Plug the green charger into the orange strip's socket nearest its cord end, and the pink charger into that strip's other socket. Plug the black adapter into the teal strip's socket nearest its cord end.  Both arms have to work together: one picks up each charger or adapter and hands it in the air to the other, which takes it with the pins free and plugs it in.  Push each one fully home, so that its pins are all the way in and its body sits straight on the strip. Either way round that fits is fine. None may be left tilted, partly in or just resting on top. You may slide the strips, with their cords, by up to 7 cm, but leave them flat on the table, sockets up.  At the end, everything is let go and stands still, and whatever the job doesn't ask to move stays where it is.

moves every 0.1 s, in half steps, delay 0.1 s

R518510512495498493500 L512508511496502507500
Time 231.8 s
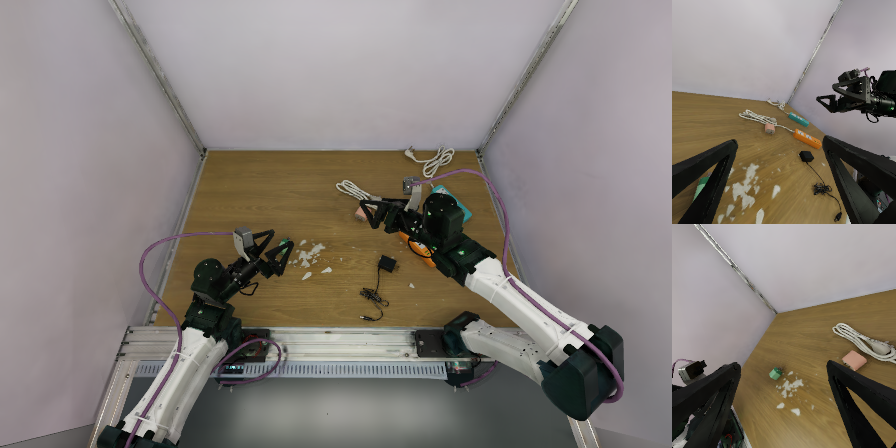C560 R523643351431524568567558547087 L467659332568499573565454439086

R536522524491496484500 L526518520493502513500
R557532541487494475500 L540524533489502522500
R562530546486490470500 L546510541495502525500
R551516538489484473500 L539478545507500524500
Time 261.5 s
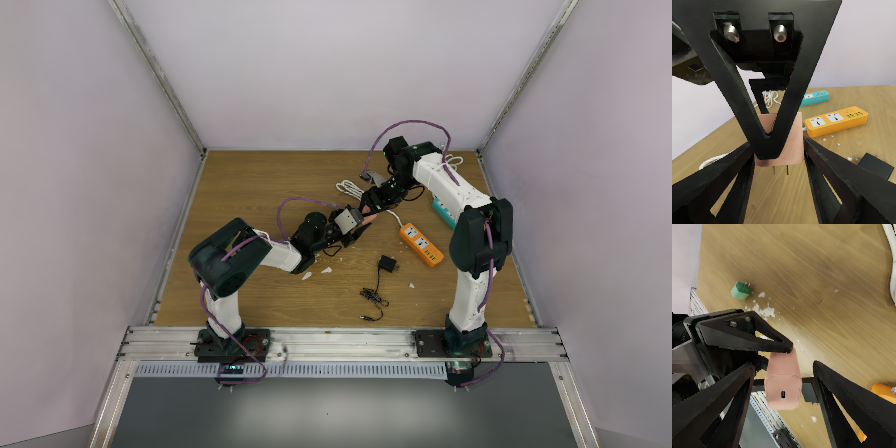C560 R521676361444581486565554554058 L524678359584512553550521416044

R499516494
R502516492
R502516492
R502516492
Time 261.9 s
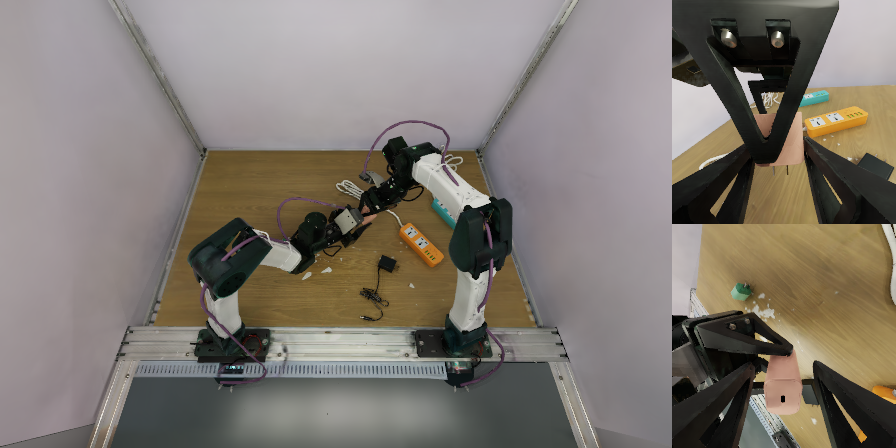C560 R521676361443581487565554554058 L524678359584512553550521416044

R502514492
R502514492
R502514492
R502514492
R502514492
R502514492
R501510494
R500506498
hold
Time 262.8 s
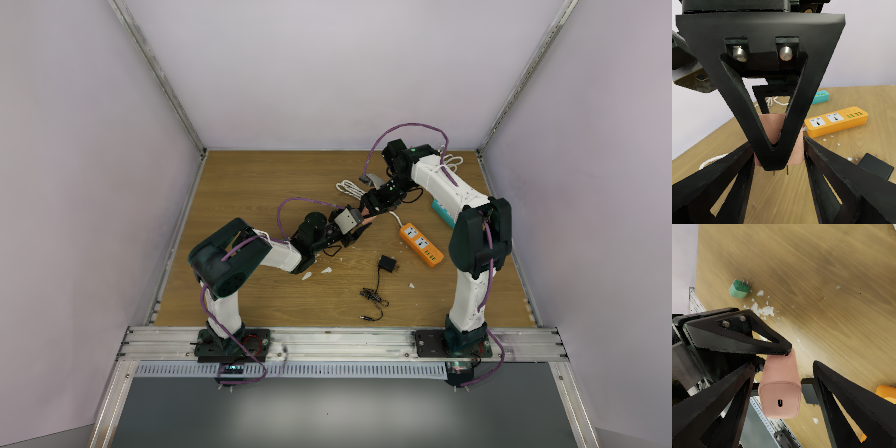C560 R521677360444581485565554552058 L524678359584512553550521416044

hold
R500502500500498500460
R500502498500498500460
R500502500500498500466
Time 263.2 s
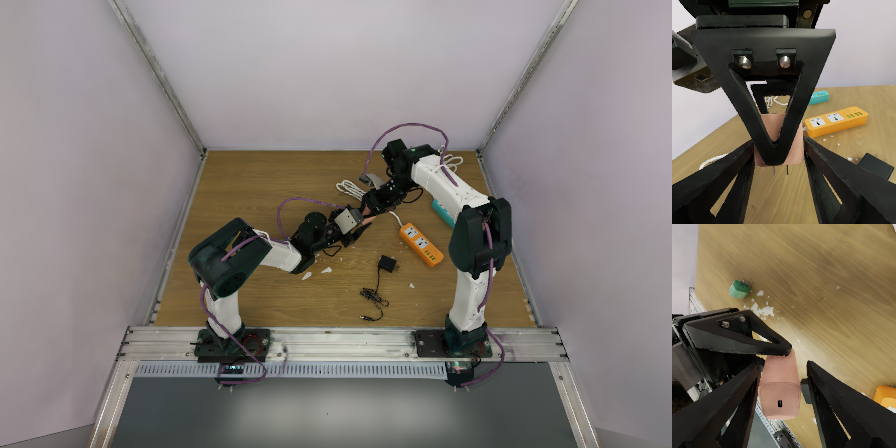C560 R521677360443581485565555552028 L524678360584512553551521416044

R504504501500500498484
R504504501500500498484
R504504501500500498484
R504504501
R504504501
R504504501
R504504501
R504504501
R504504501
R504504501
R504504501
R504502501
R504502501
R504502501
R504502501
R504502501
R504502501
R504502501
R504502501
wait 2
L500500500500500500528
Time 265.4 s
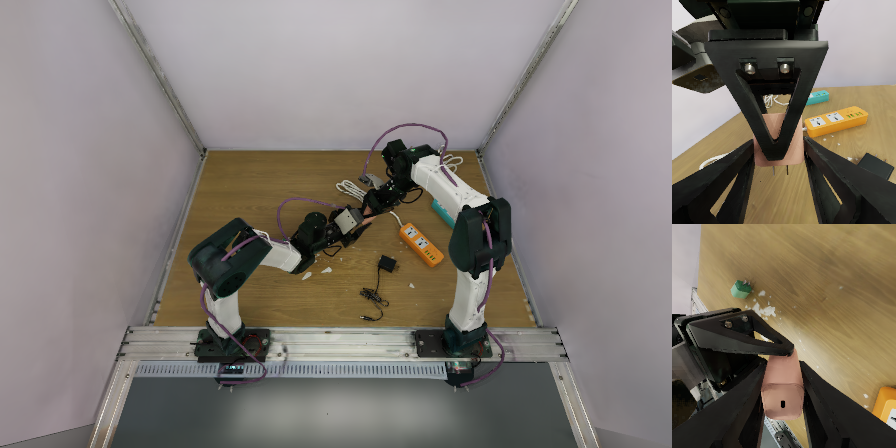C560 R521677360443581485565555552028 L524678359584512553551521416043

L500500500500498500528
L500500500500500502523
R496494499
R494490499
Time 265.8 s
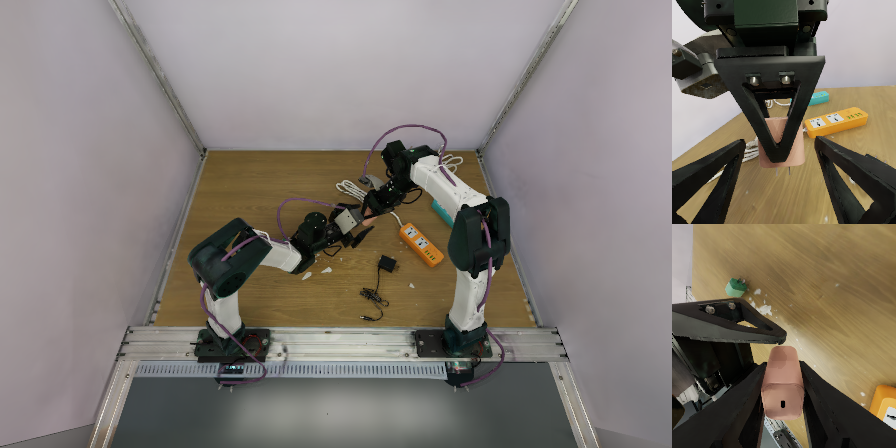C560 R522679360445582485566554552028 L524677359584512553551521416070

R494490499
R506478501 L476500487
R516466503 L454496474
R535460501504498499490 L434498465490494508500
R555454500506500493490 L428500466481490514500
R570460497509500486490 L426508482471484520500
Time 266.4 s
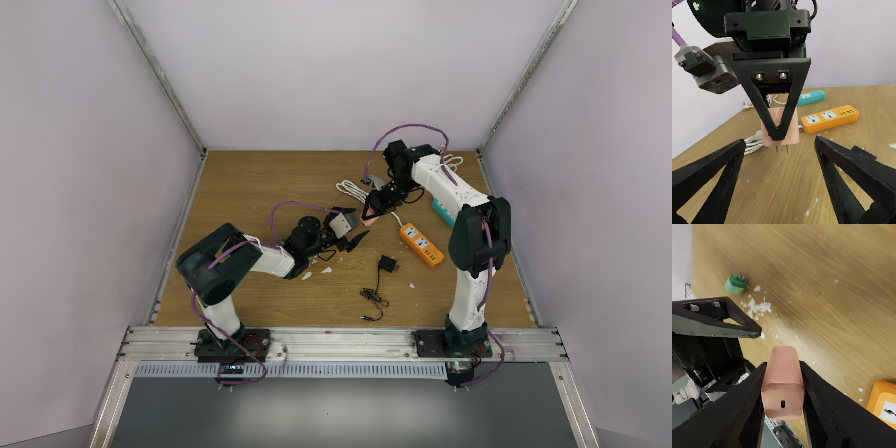C560 R525678360447583484567553552028 L518674354584513553551520416070

R576466490511498480490 L426526492461480528500
R577466484513498476490 L425552496450476534500
R576468478516496475490 L423574498443474539500
R579474474516498473490 L420576499440472540500
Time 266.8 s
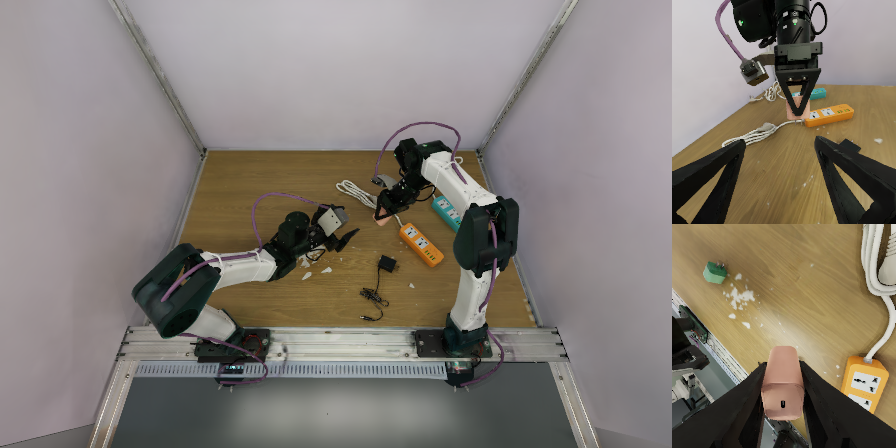C560 R536678359457589486572544554028 L509671352578526557555515418070

R582482473515498470490 L421562504443472539500
R583488475513498470490 L421550504445472537500
R582490479513498470490 L420548501445472535500
R582492479513498470490 L419550497445472535500
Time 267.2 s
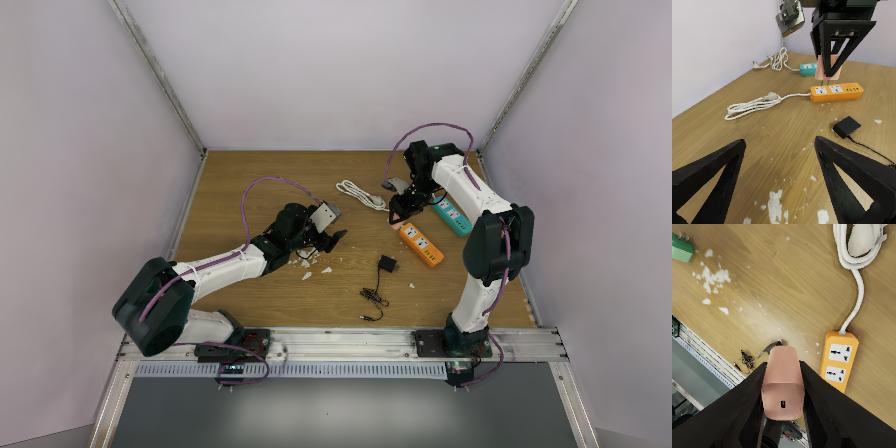C560 R545679356469594489577532556028 L501675353567546558562508422070

R582492479513500470490 L418552492445472537500
R582492479515500470490 L416550490445474537500
R581492483515500470490 L417544488445474535500
R580498489517498469490 L417548488445474535500
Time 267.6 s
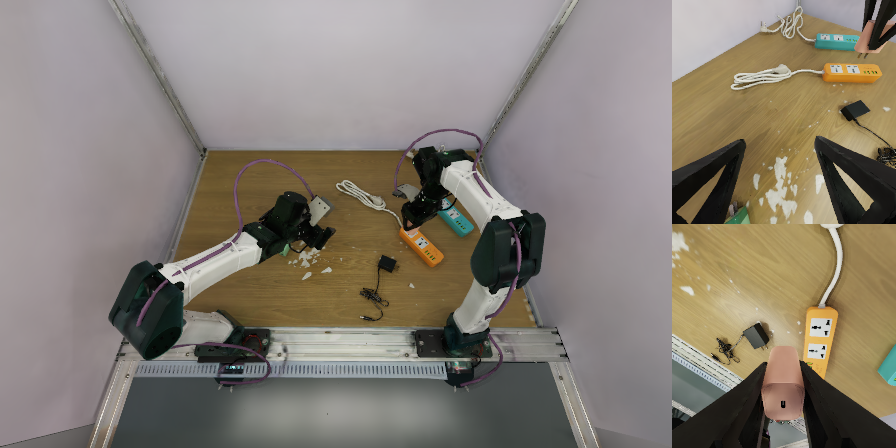C560 R557681352483598490580520557028 L492677353554565553569502428070

R577502492519498469490 L416556484443472537500
R564506497518498475490 L416562480441474538500
R551506503516500483490 L415560478443472539500
R534500511514500491490 L415554478443474537500
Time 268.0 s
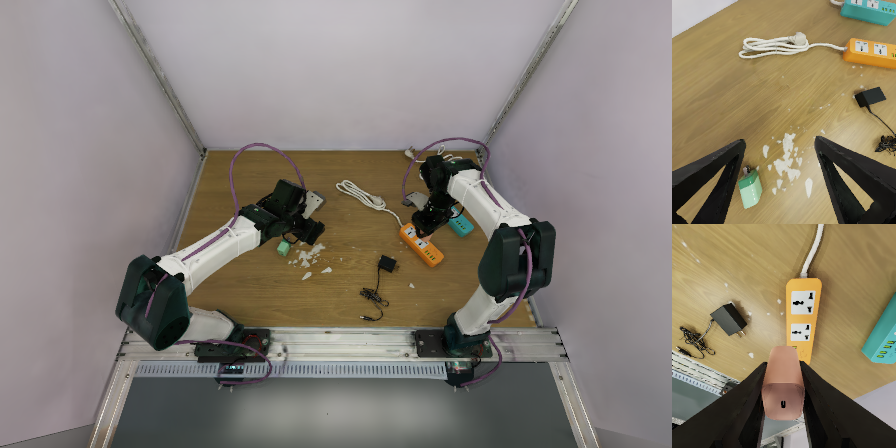C560 R566685348496600492581508558028 L483680354539581544576498435070

R522496513513500495490 L413550477443472537500
R514490511513500497490 L413548475443474537500
R510486510513500499490 L416544474445474535500
R509482508510502500490 L433538469455480529500
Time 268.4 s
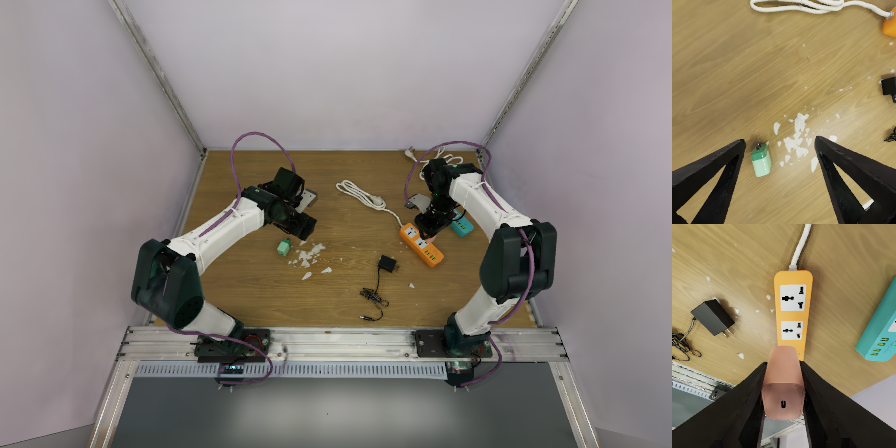C560 R569687349500600493581504559028 L474683355524592530583497445070

R507480508510502500490 L439534468460482526500
R507480506510502500490 L445528470462484525500
R505480505510502500490 L446526474464484523500
R505480505510502500490 L450524477467484521500
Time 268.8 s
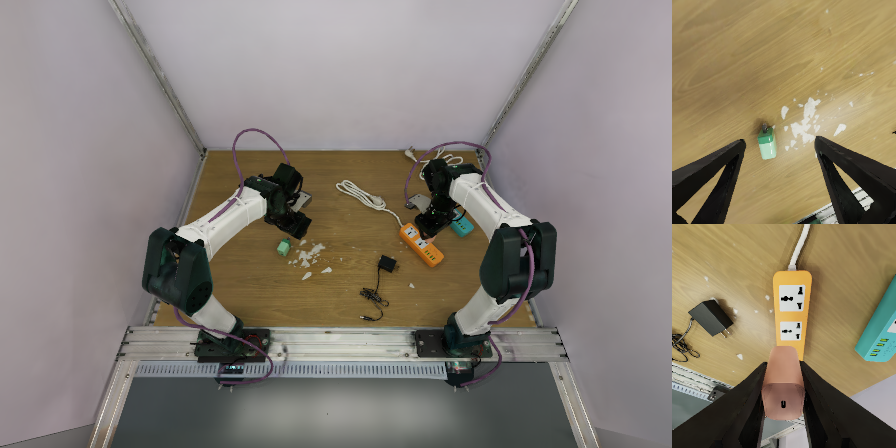C560 R569687349500600494581504559028 L468686353514597519587497450070

R505480505510502500490 L456522474471486518500
R505480505510502500490 L458520475471488518500
R505480505508502500490 L460518477472488516500
R505480505508502500490 L460518479472488516500
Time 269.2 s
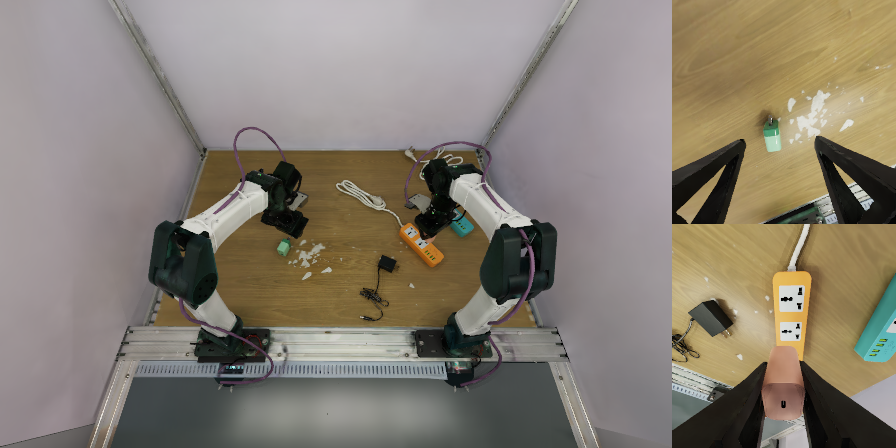C560 R569687349500600494581504559028 L465687353509599512589498454070

R505480505508502500490 L461518479474488517500
R505480505508502500490 L464518476476490515500
R505480505508502500490 L470514477479492514500
R505480505508502500490 L474514478481492512500
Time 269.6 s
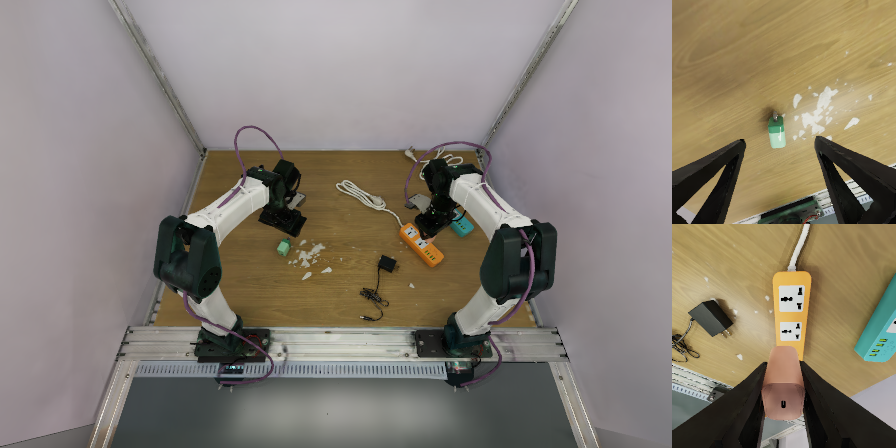C560 R569687349500600494581504559028 L463688353505600508590498456070

R505480505508502500490 L476512480481492510500
R505484505506502499490 L478512481484492509500
R503490505 L478512481484494509500
R501496504 L478512481484494509500
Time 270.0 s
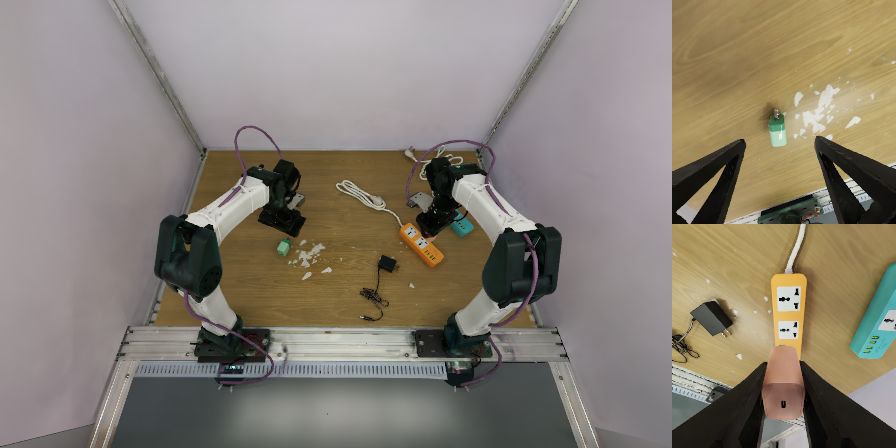C560 R570685349500600497581502559028 L462688353505600507590499457070

R501496504 L478512481484494509500
R501496504 L478512481484494509500
R501496504 L478512481484494509500
R501496504 L479512481484494509500
R501496504 L481512482486494509500
R501496504 L487508485489496506500
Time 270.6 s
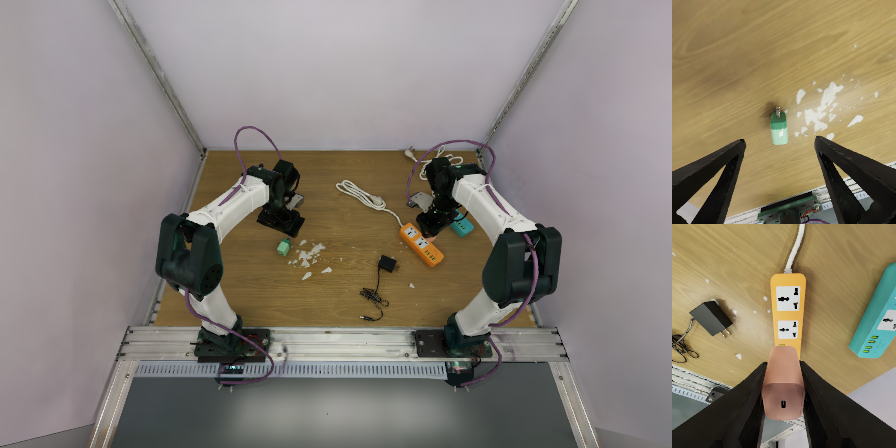C560 R570685349500600497581501559028 L461689352503600504591499458070

R502496502 L491502486493498505500
R500496502 L492502488493498505500
L492502488493498505500
L492502488493498505500
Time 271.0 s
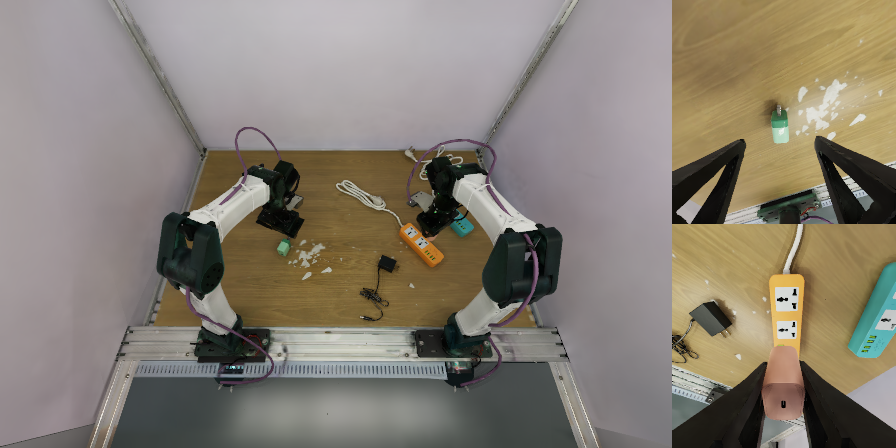C560 R570685349500600498581501558028 L460689352502600502591499459070

L492502488493498503500
L494502490493498503500
L494502490493498503500
L494502490493498503500
L494502490493498503500
L494502490493498503500
L494502490495500503500
L495502493
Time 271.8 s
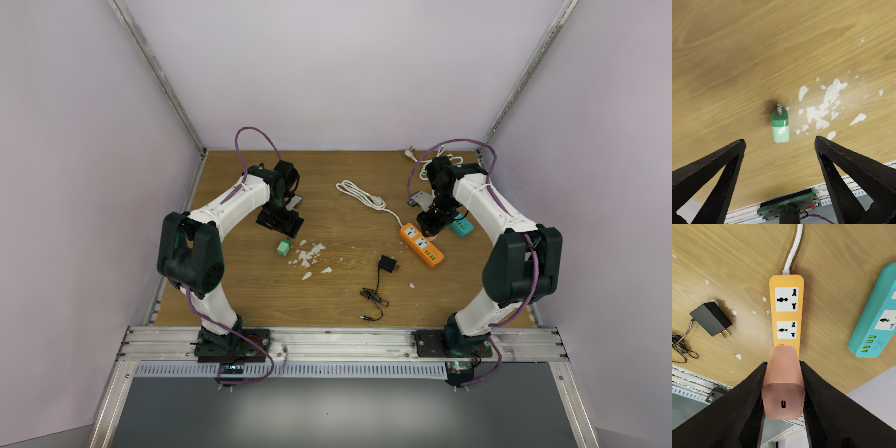C560 R570684349500600498581501558028 L460689351501600501591499459070

L497502495
L499502496
hold
R501508504
R503514507502500502490
R505526513
R506536518
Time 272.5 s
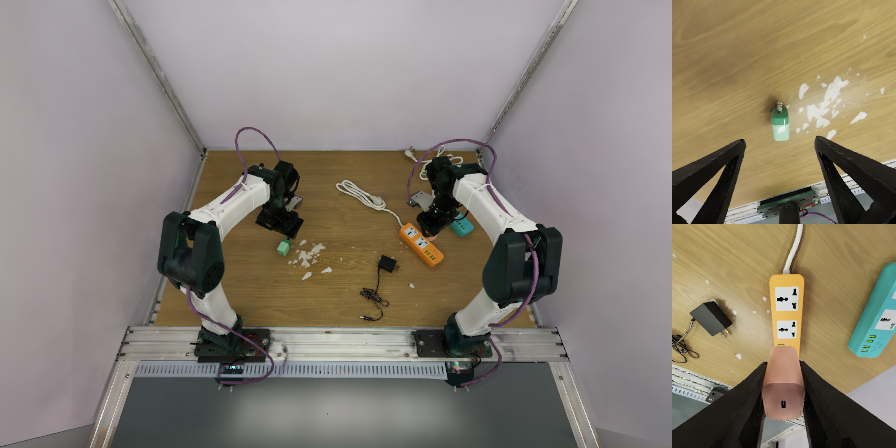C560 R570684349500600498581501558028 L460689351501600501591499459070

R508548518
R507556516500496502490
R506554510
R505550507497496503490
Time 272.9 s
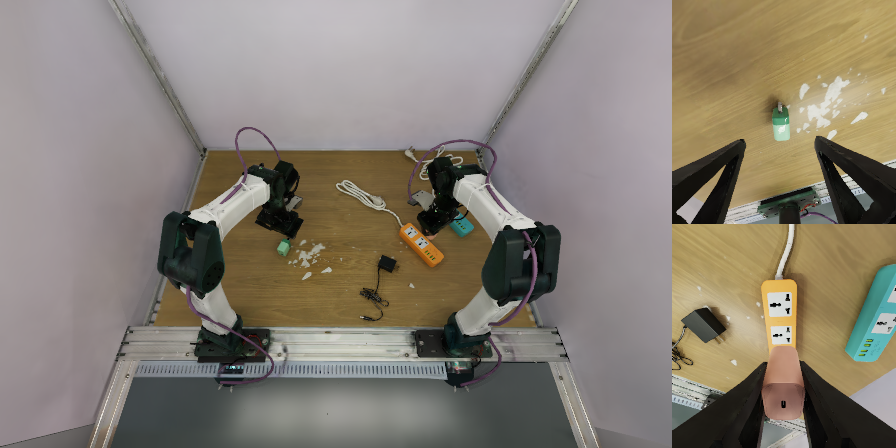C560 R571688352500600500582500557028 L460689351501600501591500459070

R503546507
R501548504
R500548500495496503490
R500546498496494501490
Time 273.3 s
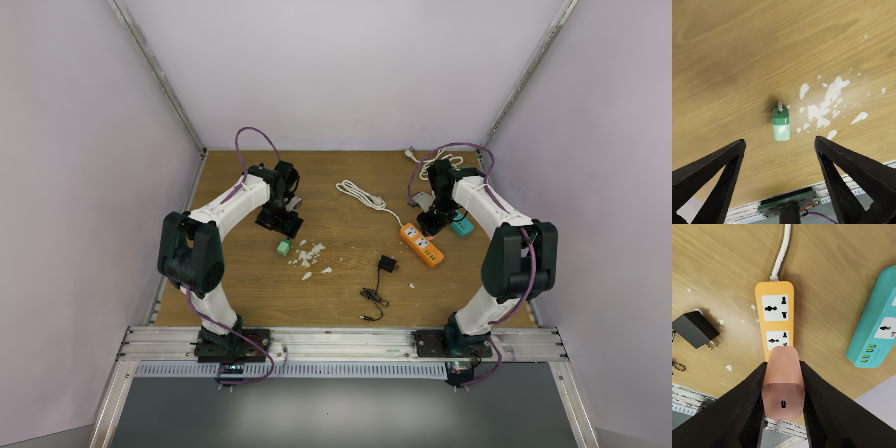C560 R572691353500600501582500557028 L460689351501600501591500459070

R498544498496496501490
R499542496496496501490
R499538496495496503490
R499534496495496503490
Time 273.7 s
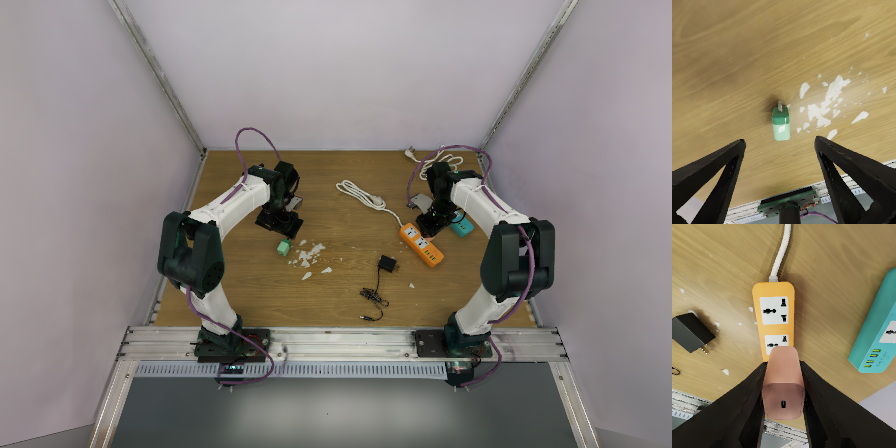C560 R572693353500600501582500558028 L459690351501600500591500459070

R499530496495496503490
R499530494495496503490
R500530492493496503490
R500530492493496503490
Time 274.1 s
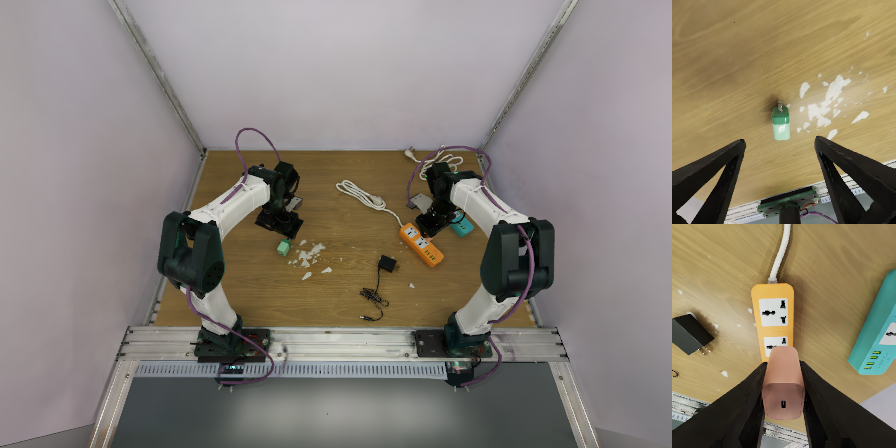C560 R572693354500600501582500558028 L459690351500600500591500459070

R500528492494496501490
R500528492494496501490
R500528492494496501490
R500528492493496503490
R500528492493496503490
R499524494493498503490
R499518496
